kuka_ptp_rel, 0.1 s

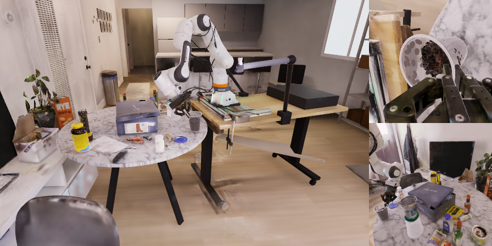R joints 0 28 27 -125 4 120 117, 339 242 119, -58 2 -81, 81 -4 -58, 11. Camera 779 1530 635, -28 -88 -39, -95 30 0

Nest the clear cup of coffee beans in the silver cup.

PTP_REL {A1 0.13, A2 -0.07, A3 -0.07, A4 -0.10, A5 -0.10, A6 0.16, A7 0.11}
GRIP(10.6)
